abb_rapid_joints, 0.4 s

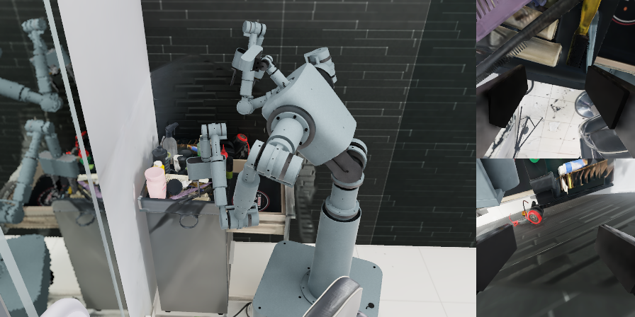R joints -157 -106 -70 -116 123 -149 35, 385 -392 354, 32 -1 -95, 95 2 32, 88. L joints -149 -103 146 -115 -6 132 -1, 347 118 92, 0 -2 -100, -87 -50 1, 66. Camera -267 1395 1233, 29 -77 -56, -94 -35 0
T_ROB_R: MoveAbsJ [-156.6,-106.4,-70.4,-115.6,123.1,-148.5,35.2], vmax, fine, tool0;
T_ROB_R: g_MoveTo 87.7;
T_ROB_L: MoveAbsJ [-149.1,-102.8,146.1,-114.6,-6.1,131.5,-1.0], vmax, fine, tool0;
T_ROB_L: g_MoveTo 65.8;

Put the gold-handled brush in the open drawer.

T_ROB_R: g_MoveTo 87.5;
T_ROB_L: MoveAbsJ [-150.1,-106.3,153.7,-108.9,-7.7,129.0,2.9], vmax, fine, tool0;
T_ROB_L: g_MoveTo 61.8;
